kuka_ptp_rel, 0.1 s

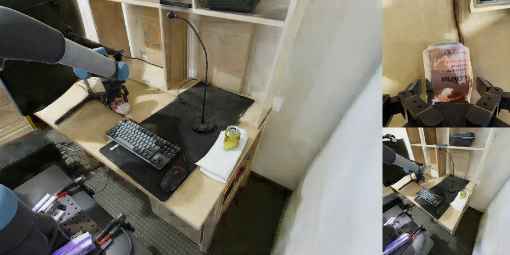R joints -157 -46 82 -121 -100 118, 598 355 31, -1 -20 -98, -100 8 -1, 85. Camera 105 -479 649, 62 43 -66, 58 -81 1

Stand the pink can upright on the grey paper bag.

GRIP(84.8)
